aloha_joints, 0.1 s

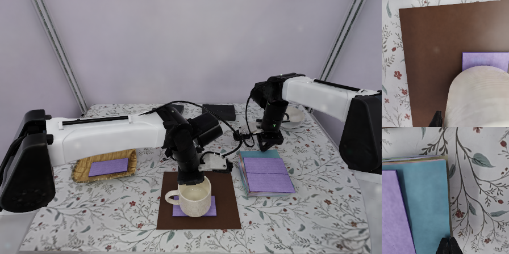R joints 19 129 114 -75 -1 -69, 408 -248 76, -1 0 -100, 100 -2 -1, 0. L joints -57 129 112 -60 -1 32, 271 -16 80, 15 -19 -97, -99 -3 -15, 11. Camera -81 -20 578, 77 4 -64, 4 -100 -1
[-0.990, 2.249, 1.962, -1.039, -0.009, 0.554, 0.12, 0.340, 2.258, 1.985, -1.314, -0.010, -1.206, 0.00]

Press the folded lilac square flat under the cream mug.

[-0.992, 2.252, 1.974, -1.039, -0.007, 0.547, 0.00, 0.340, 2.258, 1.986, -1.314, -0.011, -1.206, 0.00]
